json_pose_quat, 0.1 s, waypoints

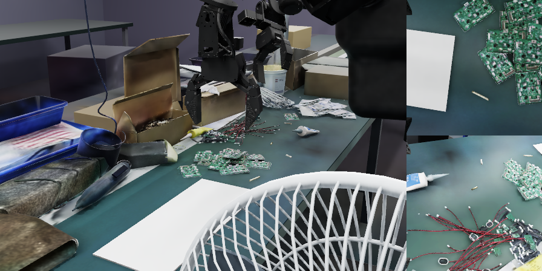R 335 -277 141, -33 52 -79, 79 -31 -53, 108. L 245 253 133, 0 0 -100, -99 -13 0, 108. Camera -206 1145 460, 46 -83 -32, -87 -49 0
{"right": {"position": [0.335, -0.277, 0.141], "rotation": [0.324, -0.809, -0.491, 0.007], "gripper": 0.108}, "left": {"position": [0.245, 0.253, 0.133], "rotation": [0.002, -0.752, 0.659, -0.001], "gripper": 0.108}}

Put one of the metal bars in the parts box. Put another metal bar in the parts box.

{"right": {"position": [0.321, -0.247, 0.126], "rotation": [0.285, -0.805, -0.521, 0.004], "gripper": 0.062}, "left": {"position": [0.231, 0.232, 0.101], "rotation": [0.002, -0.717, 0.697, 0.002], "gripper": 0.062}}
